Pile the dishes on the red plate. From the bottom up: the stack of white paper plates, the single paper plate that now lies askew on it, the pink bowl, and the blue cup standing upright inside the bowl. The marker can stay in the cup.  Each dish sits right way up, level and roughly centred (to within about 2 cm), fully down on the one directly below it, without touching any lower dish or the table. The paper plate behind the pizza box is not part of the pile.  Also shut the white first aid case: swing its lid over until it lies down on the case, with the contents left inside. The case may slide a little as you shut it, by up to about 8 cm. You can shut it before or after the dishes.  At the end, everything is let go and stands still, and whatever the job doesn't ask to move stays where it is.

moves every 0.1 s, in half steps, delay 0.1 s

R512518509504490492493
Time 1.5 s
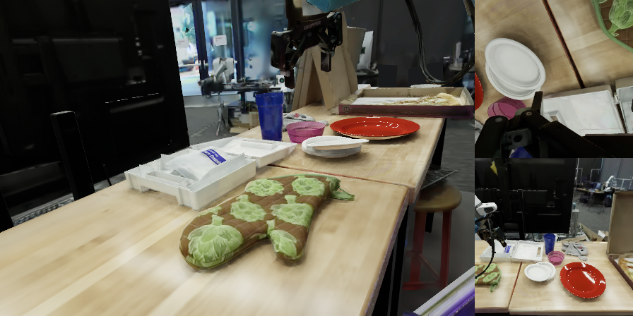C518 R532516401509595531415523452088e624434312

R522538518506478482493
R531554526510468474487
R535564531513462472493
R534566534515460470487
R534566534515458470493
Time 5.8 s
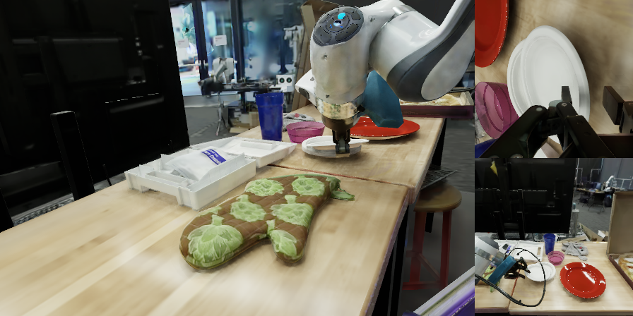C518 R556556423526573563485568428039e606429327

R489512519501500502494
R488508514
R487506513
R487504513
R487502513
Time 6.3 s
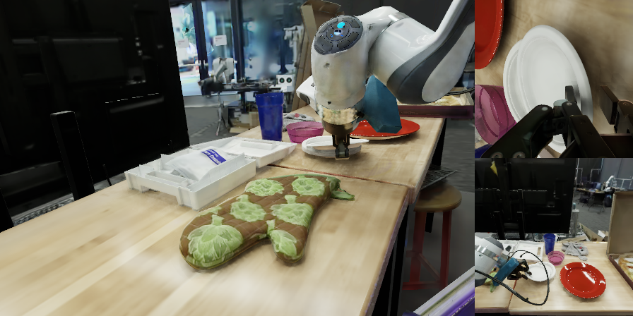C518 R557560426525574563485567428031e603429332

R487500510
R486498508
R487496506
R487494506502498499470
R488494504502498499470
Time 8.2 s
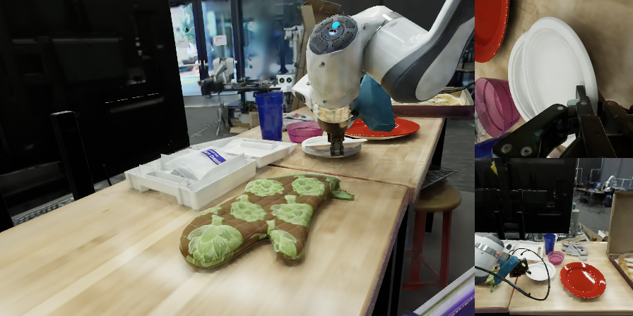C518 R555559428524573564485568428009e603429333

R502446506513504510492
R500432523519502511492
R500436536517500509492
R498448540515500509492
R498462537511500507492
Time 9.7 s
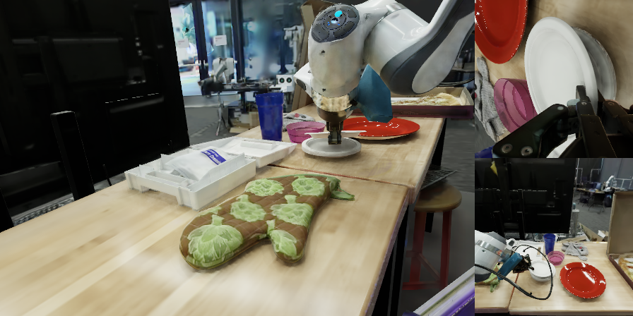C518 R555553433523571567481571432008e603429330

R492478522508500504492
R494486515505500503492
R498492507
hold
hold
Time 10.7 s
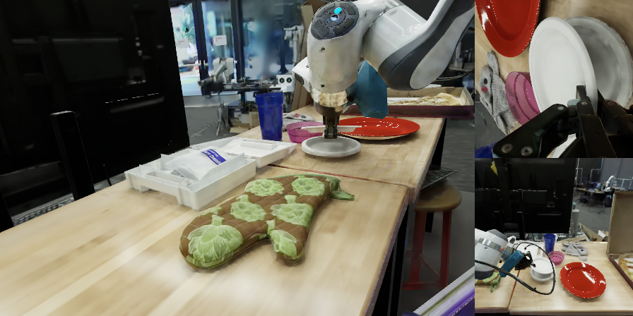C518 R554550437521568570480573435008e603429331

R505544506
R500542503
R496534501
R490522497493500501514
R488512497487500500513
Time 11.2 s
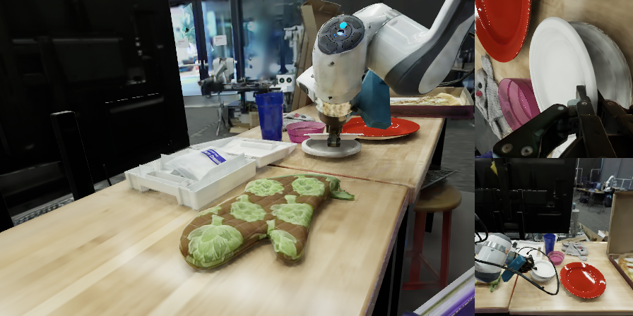C518 R556555438521569570479573434008e602428337

R486508488481500502518
R488508479477500503508
R492506481481500502505
R494504479480500503506
R494502477477498503507
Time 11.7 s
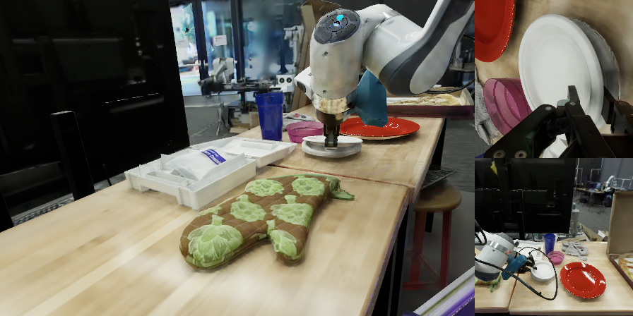C518 R554557436519576563476566428026e602428338

R496502475478498502506
R496504472478498502508
R498506468477498503508
R498508466477498503506
R502506470483498501500
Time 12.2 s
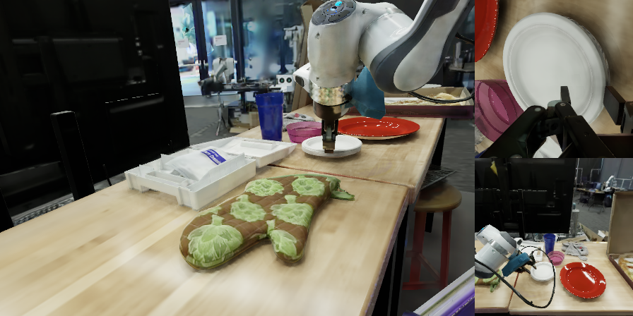C518 R552558434516583553474555421041e604428339

R503506475489496499500
R503504478493496498500
R504504479494498499500
R505504481
R505504481
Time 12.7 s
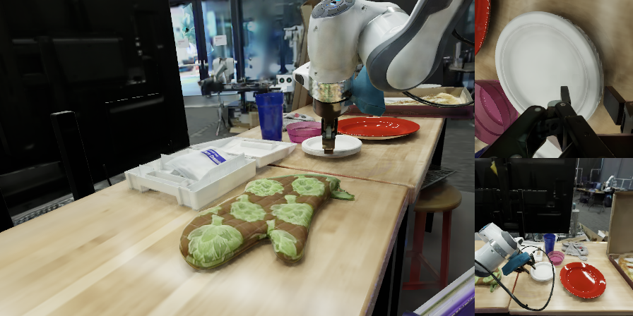C518 R552558433515586549474551418041e605428339

R505502483
R504500489
R503498495
R503498498
hold
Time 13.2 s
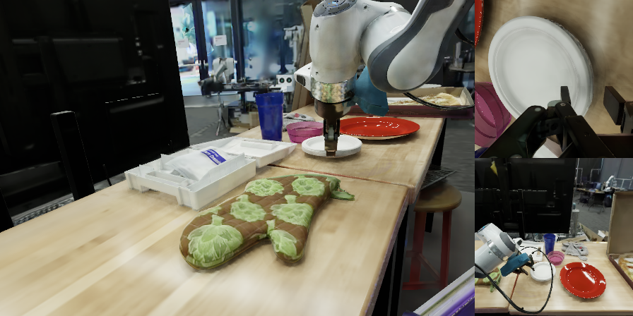C518 R553559431515587548474550417041e605428337

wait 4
R499512506
R501520507
R500526510
R501528514
R500530516
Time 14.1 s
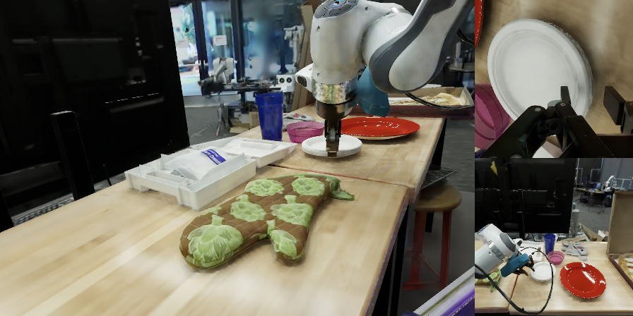C518 R553560431515587548475550417041e605428338

R496528518
R492524516
R488520517501500502491
R486518518501500502491
R485514517502500503493
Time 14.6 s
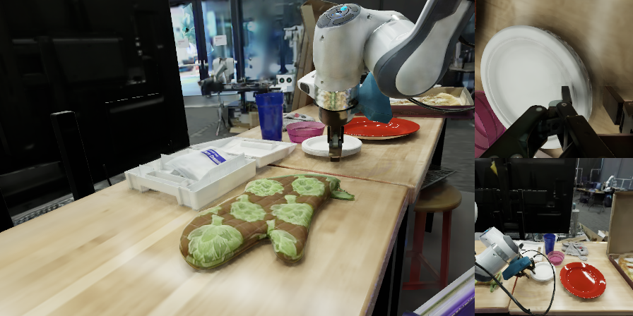C518 R555563431516587547476550417035e604428342

R487510516
R487508516
R487506513
R487506513
R487506513
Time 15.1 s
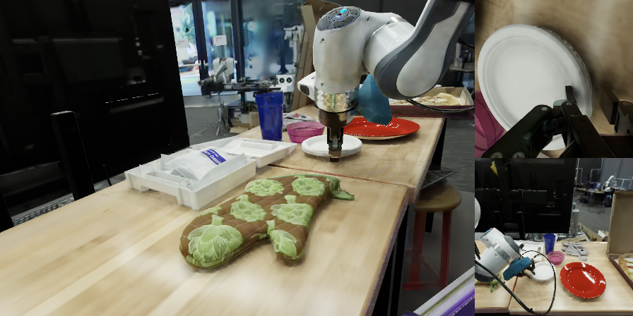C518 R555564432515587547476550417031e604428343

R489506511
R492506509
R495504507
R498504501
R500504497
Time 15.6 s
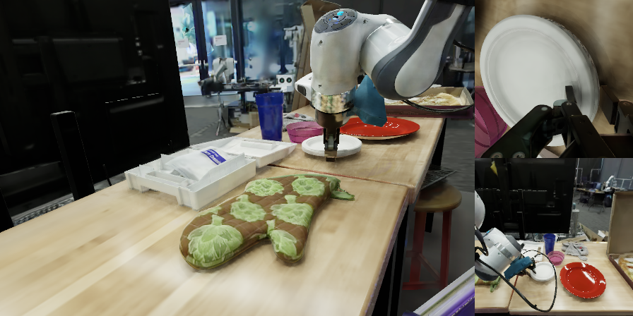C518 R553564434514586548475550417031e603428346

R503504495
R503504495
R503504495
R503504495499500498469
R503504495499500498469
R503504495499500498472
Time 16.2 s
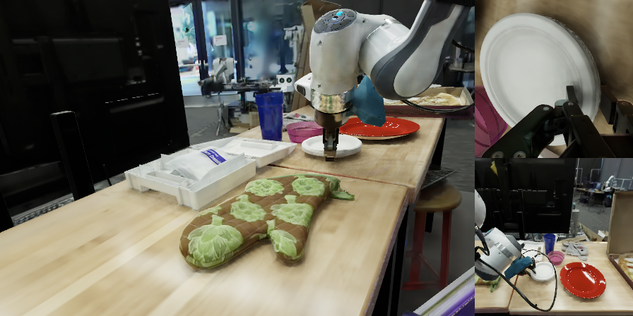C518 R553564434514586548475550417026e603428346

R503502495499502498478
R503502495499502498478
R503502495499502498478
R503502495
R503502495
R503502495
R503502495
R503502495
R503502495
R514460486
R523418477
R546392500500512497490
R568376528505520496490
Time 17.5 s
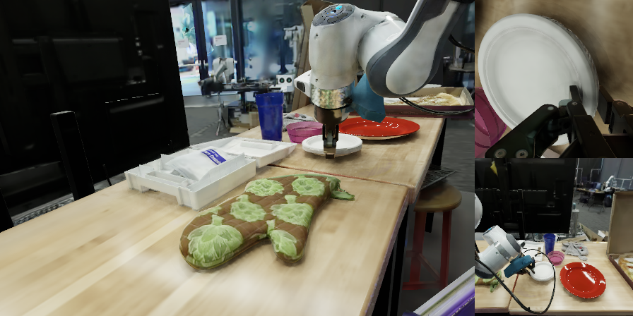C518 R553562433515588545472547416022e604428343

R578388553508526497479
R574412564506526498480
R564432569503526498480
R558450577499526498490
R556460584499528498490
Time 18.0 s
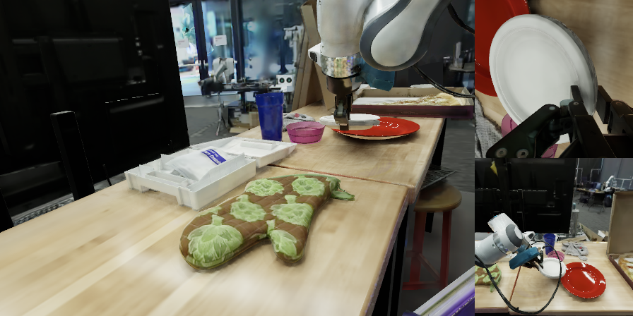C518 R566547442523586545460551424020e608428333

R552470586497530500490
R552484589497530500490
R551496590497532500490
R552502592497532500490
R551512594499532498490
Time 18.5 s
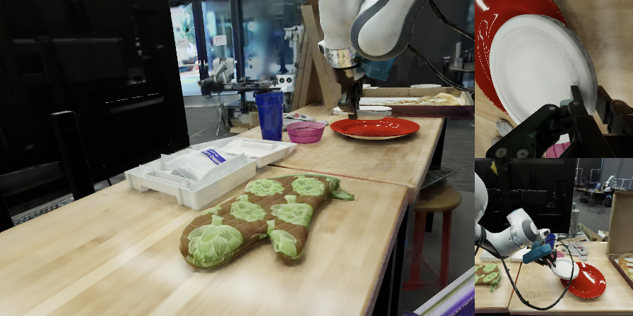C518 R575544454530587540448550431020e607428341

R551516594500530497490
R551520594500530497490
R544532585500526497490
R537536576500522497490
R528538562502518496490
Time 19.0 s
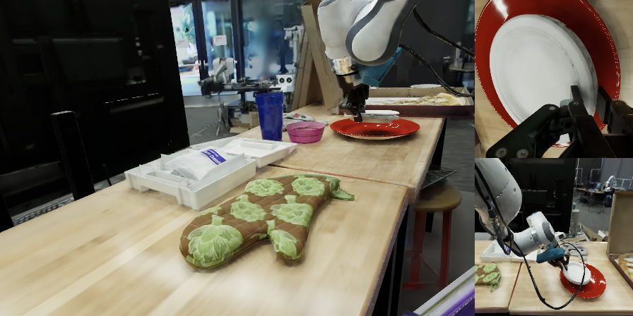C518 R586551469536587532435549442020e607430359

R520526548502514496490
R514520534502510496490
R510512525502506496490
R510510520503504495490
R511512514
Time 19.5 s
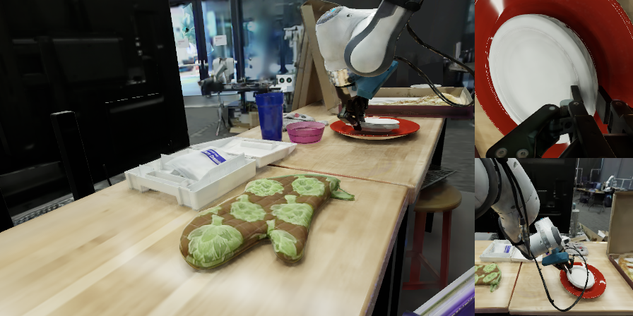C518 R588558475538587530431548447020e608433370

R510516513
R509520511
R509522508
R509526508
R508524507
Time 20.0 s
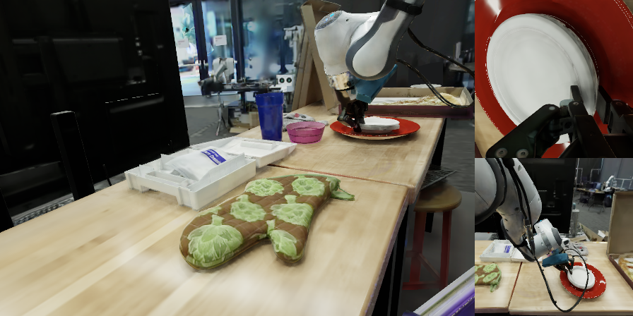C518 R588560476539586532431550448021e608433372

R508522507
R507518505
R507518505
R507516505
R507516505
R507516505
R507516505
R507516505
R507514505496500498514
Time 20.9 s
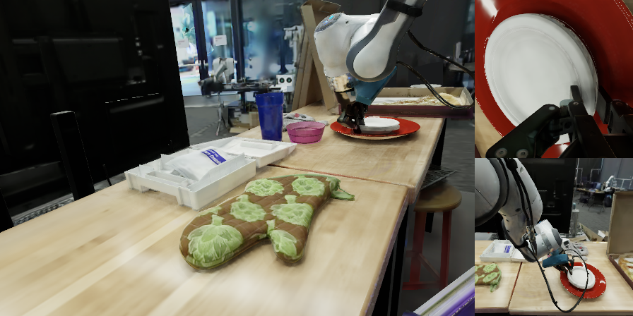C518 R588561476540586532431551448021e608434372

R507510505496500498509
R507510505496500498509
R506506508
R500500500500500500500
R500500500
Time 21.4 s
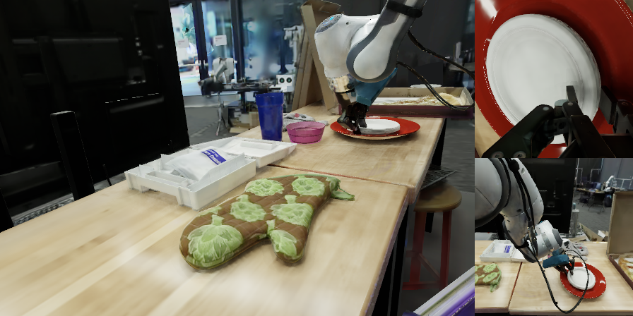C518 R589561476540586531431550448029e608434372

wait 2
R484456490
R470414481
R454394490492496509500
R450380501483490514500
R449390520473486521500
R449408535467484526500
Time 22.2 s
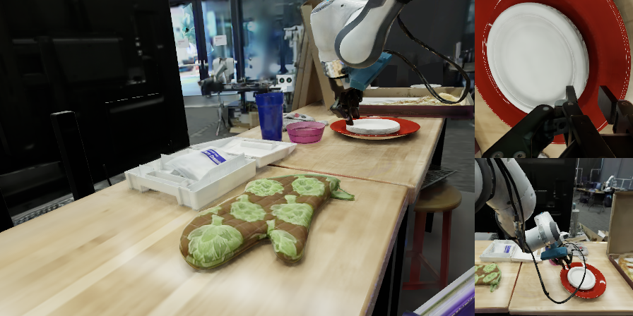C518 R581551476533590528428543445029e607432368

R440436547464482531500
R433460558460480534500
R433486560459478535500
R435504559458478538500
R435516556458478538500
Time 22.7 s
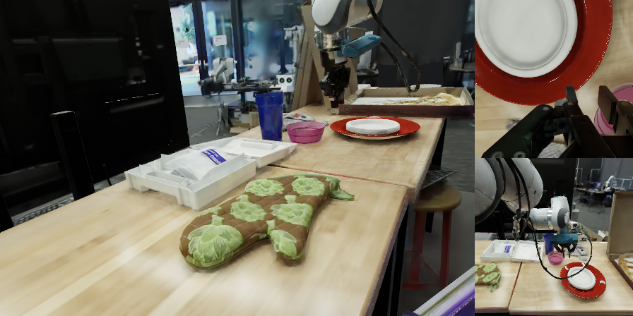C518 R572542483514598511428517433029e608434373

R440518550462480535500
R445512543469482532500
R450506537475484527505
R457498529480486523505
R460494521482488519500
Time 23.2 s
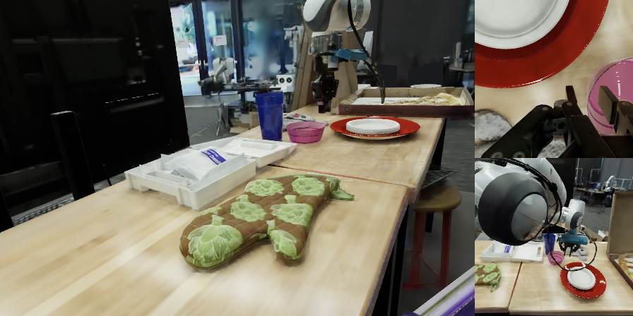C518 R564548490496600493433492426032e610443389

R467490516485490517500
R470488514487490516500
R471488512487490516500
R473488511487490516500
R475488510488490514500
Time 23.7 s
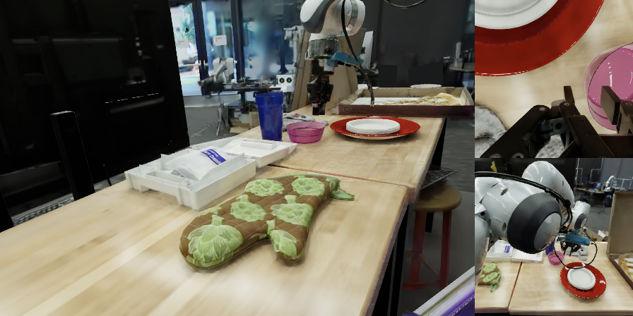C518 R561550493491598485436483425034e610448396

R478484507491492512500
R482482504495492509500
R484478500496494508500
R488476497496494508500
R488476494496494508500
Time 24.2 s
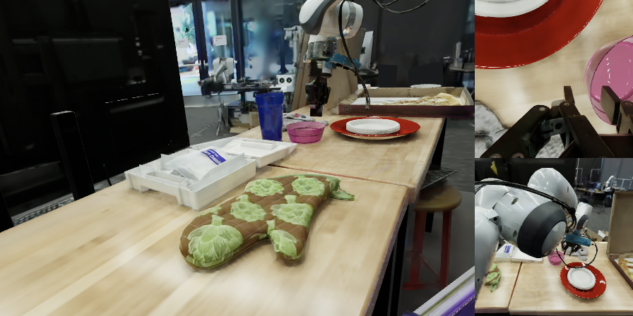C518 R559552495488598483437479425034e610451399

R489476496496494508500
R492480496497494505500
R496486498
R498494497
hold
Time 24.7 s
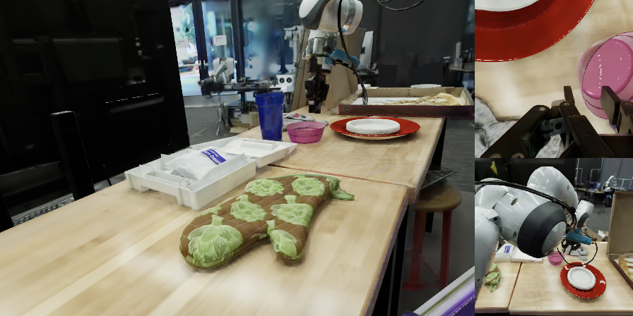C518 R558549495486597481440476424034e610451399

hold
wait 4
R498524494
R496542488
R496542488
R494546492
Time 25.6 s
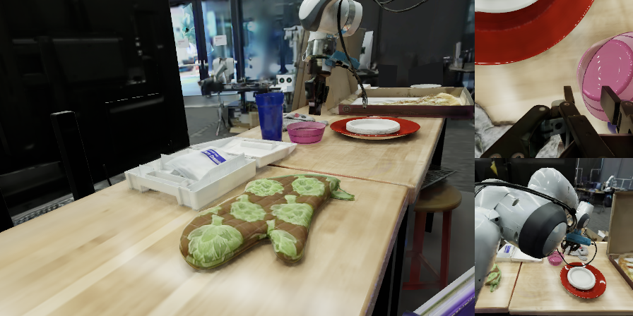C518 R558551493486597479440474424034e610452400

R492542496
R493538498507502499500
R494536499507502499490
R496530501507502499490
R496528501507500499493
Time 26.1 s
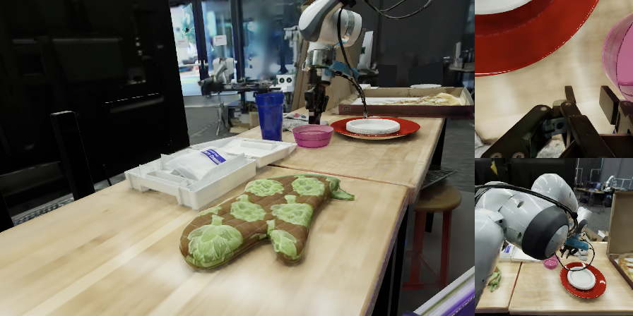C518 R557558491485596478441473424028e611453401

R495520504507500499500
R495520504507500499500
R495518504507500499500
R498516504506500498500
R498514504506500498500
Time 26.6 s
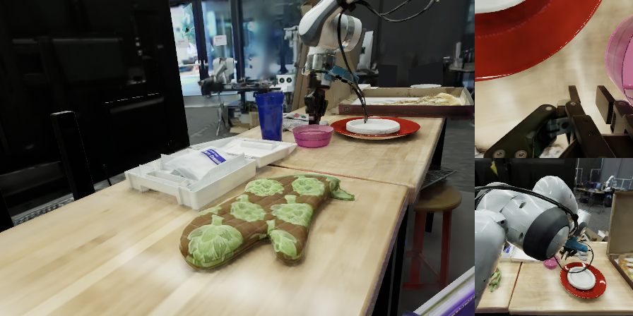C518 R556561491485596478441473424025e611453402

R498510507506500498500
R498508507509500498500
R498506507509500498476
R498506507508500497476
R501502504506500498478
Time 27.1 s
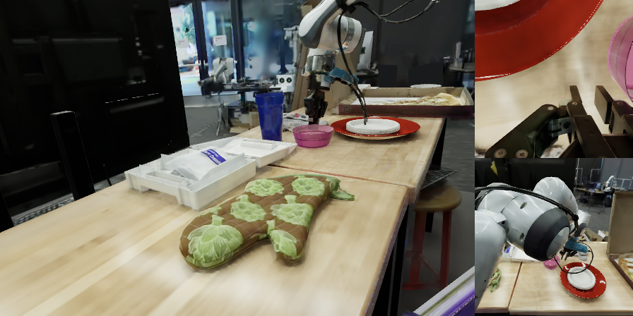C518 R556562491484596479441473424017e611454402

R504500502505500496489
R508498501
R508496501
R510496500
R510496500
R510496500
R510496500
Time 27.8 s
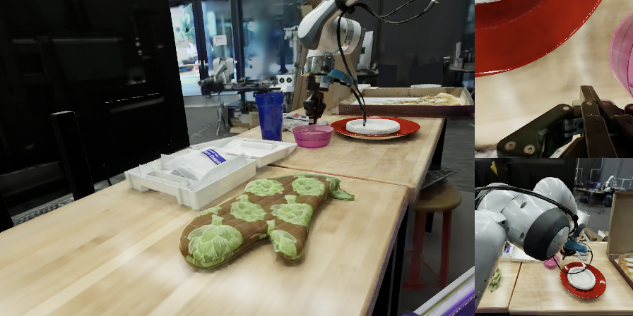C518 R555562491484597480441474424000e610453402

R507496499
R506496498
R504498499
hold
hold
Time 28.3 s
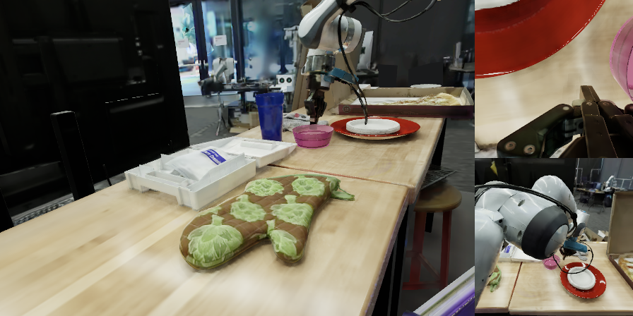C518 R556561491485597481441476423000e610453401

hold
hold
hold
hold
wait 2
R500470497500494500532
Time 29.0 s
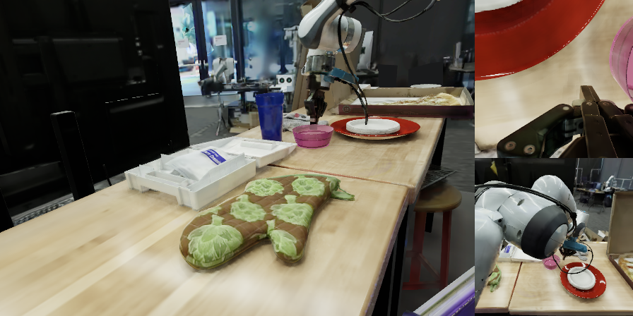C518 R556561491486597481440476424000e610452400

R501438492500486500532
R506422475498478501529
R510416454497472500520
R511442446496472501510
R514472440494474502500
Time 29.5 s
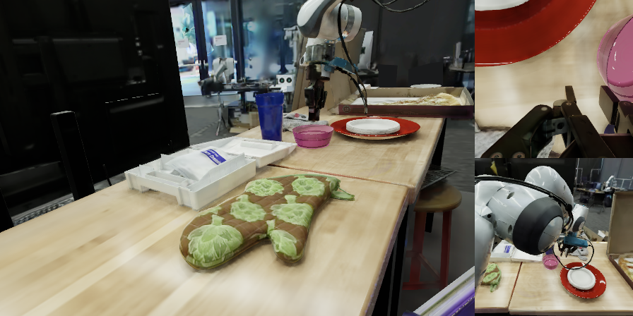C518 R556553490488598482445479419032e610449397

R511508446492480503500
R508532455492486503500
R502542468494490505500
R497542477498492507500
R496536485498494507500
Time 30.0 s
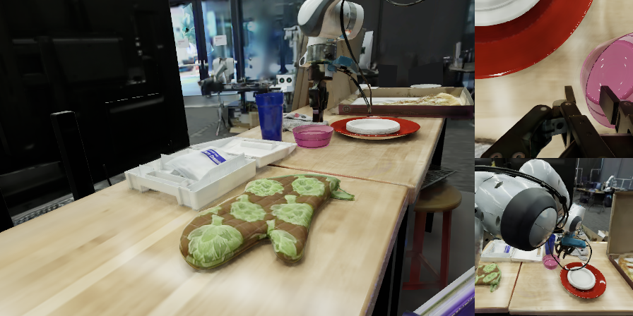C518 R558554482491597479451478416032e610446394

R495530491499494506492
R493524495499494506492
R493522498499494506494
R494520499499494506500
R493520501499494506500
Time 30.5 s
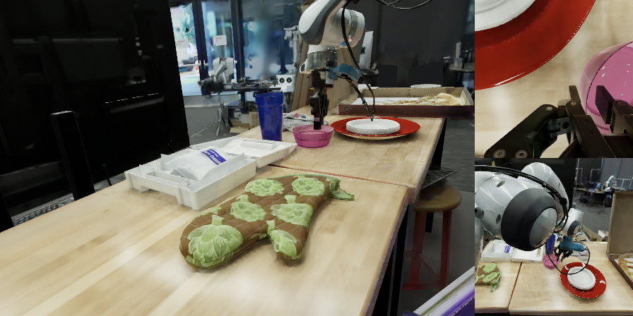C518 R557559480491597479452477415024e610446394

R493520501499494506500
R494516502499494506500
R494512502499494506500
R492508503499494506500
R492506503499494506500
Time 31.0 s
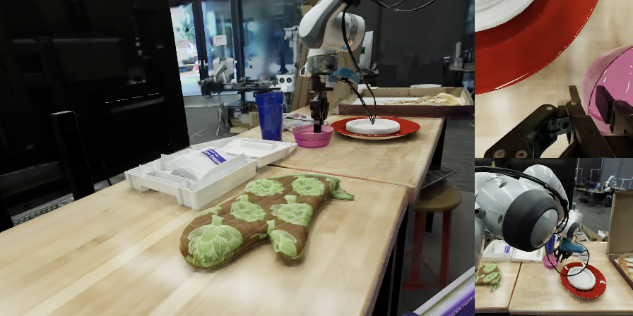C518 R557561480491597479452478415024e610446394

R494504505499494506476
R494504505498494507476
R495502504499496506479
R497500505498498504489
R498500504
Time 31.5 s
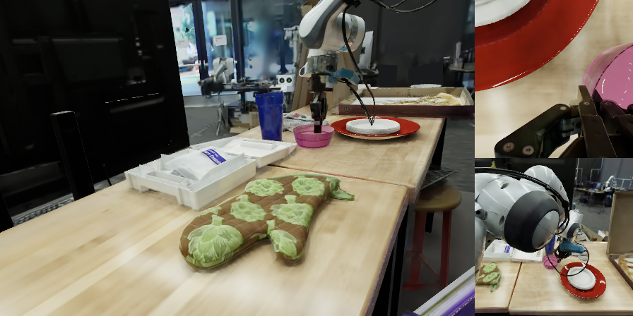C518 R557561480490597479454477414004e610447395

R499502506
R499502506
R499502506
R498502504
hold
hold
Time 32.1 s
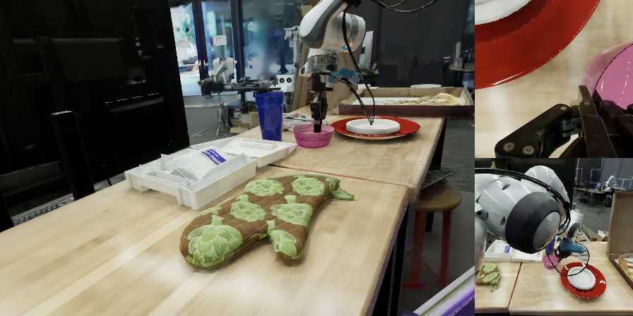C518 R557561480489597479454477414004e611447395

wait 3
R503456500
R508410501
R535402506498508501497
R562406507497514500497
R578424502496520501497
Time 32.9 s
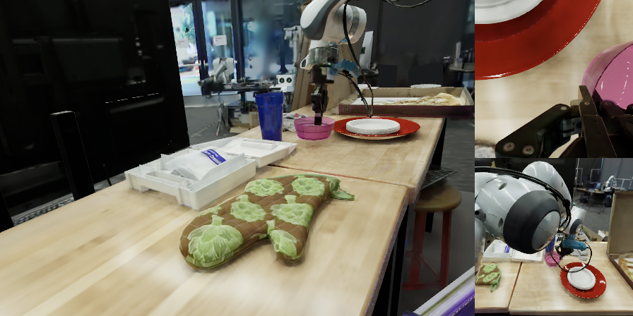C518 R559554483489597480453477415004e612446394

R587448500496522501497
R588464499494522502497
R588474499494522502497
R562478492495516504497
R559478491497518502497
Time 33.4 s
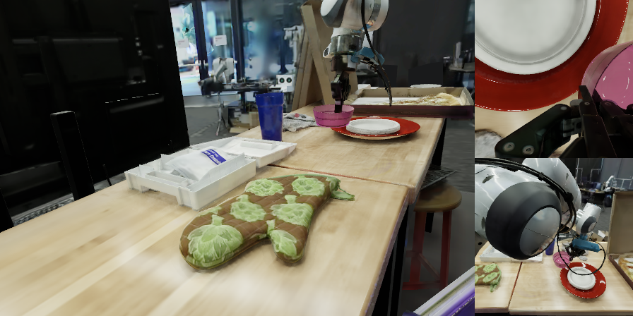C518 R577549488487597482443478421004e617444391

R563476493497518502497
R576476496497522502497
R558476493497518502497
R562476495497518502497
R563474496497520502497
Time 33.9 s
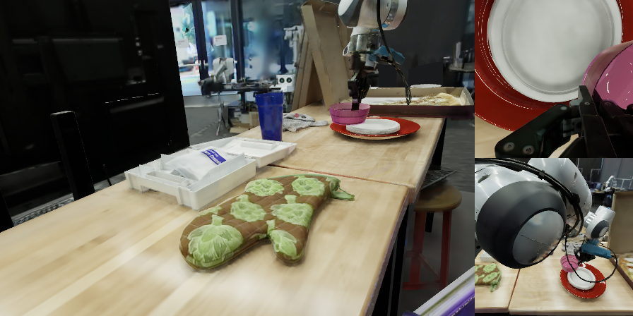C518 R591549491485597483435477427004e620444390

R574474500497522502497
R556472500497518502497
R557480501497520502497
R550488502498520504497
R547494501498520504497
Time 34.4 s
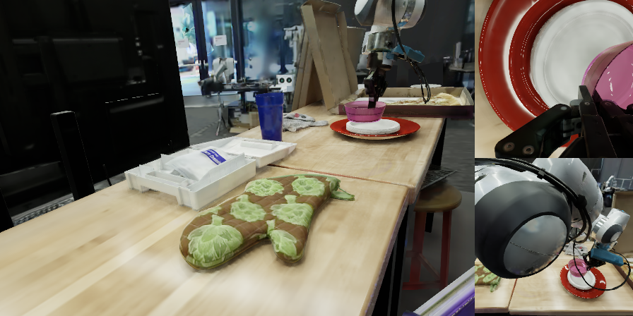C518 R605549493484598485428478434004e624444390

R541496503498518504497
R522506503498514504497
R505512503498510504497
R492516503499508506497
R489516506501506504497
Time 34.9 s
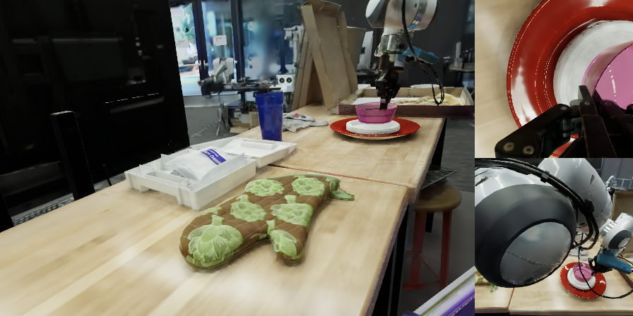C518 R613552493483597484424477439004e626444391

R489512506501506504497
R491510505501506504497
R492508503501506502497
R492508503501506502497
R494504502501506502497
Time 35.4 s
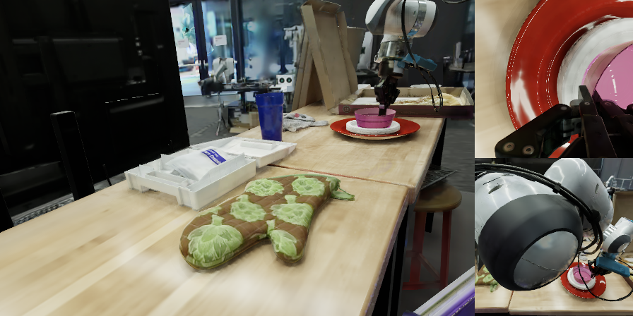C518 R613556494482597484424476439004e627446393

R494498502
R494498502
R494498502
R494498502
R494498502
R494498502
R493498501
R493498501
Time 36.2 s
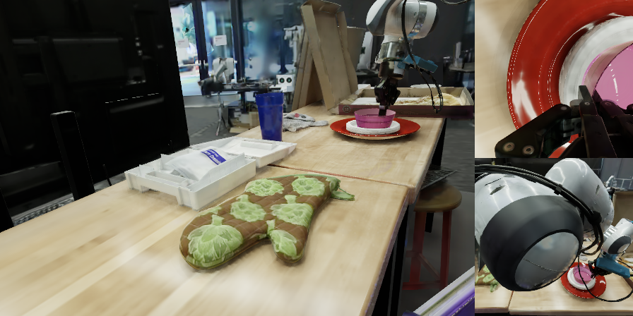C518 R613556494481597484424475441004e627446393

R493498501
R494498499
R494498499
R493498498
R495498497
